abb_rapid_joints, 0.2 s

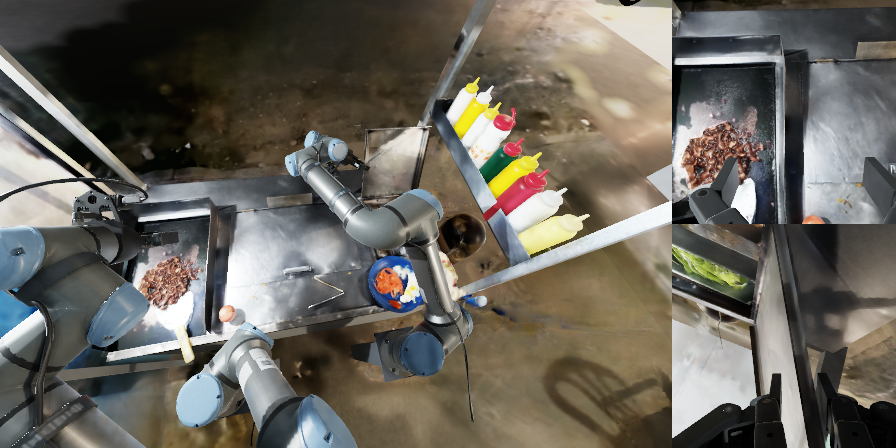R joints -66 -140 -52 -109 42 -76, 780 -325 159, 0 -82 -57, 92 23 -33, 28. L joints -45 -53 -111 -84 70 40, 374 365 420, 49 1 -87, -1 -100 -1, 88. Camera 67 3 982, 46 -15 -88, -17 -98 8
T_ROB_R: MoveAbsJ [-65.9,-139.8,-51.7,-109.3,41.8,-75.7], vmax, fine, tool0;
T_ROB_R: g_MoveTo 27.5;
T_ROB_L: MoveAbsJ [-45.4,-52.7,-111.3,-83.6,70.1,40.5], vmax, fine, tool0;
T_ROB_L: g_MoveTo 87.6;

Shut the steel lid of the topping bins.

T_ROB_R: MoveAbsJ [-65.4,-137.1,-55.3,-108.5,42.0,-70.7], vmax, fine, tool0;
